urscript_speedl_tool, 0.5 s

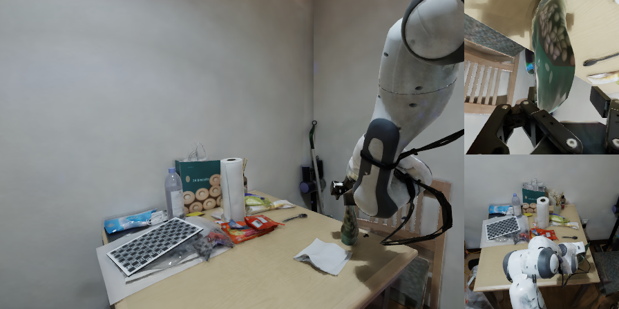R 410 297 786, 15 70 70, -98 0 21, 74. Camera 474, -1 15 99, 100 5 0

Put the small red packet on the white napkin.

speedl(in_tool([-0.002, 0.015, -0.135, -0.01, -0.01, -0.02]), a=5)
rq_move(43)
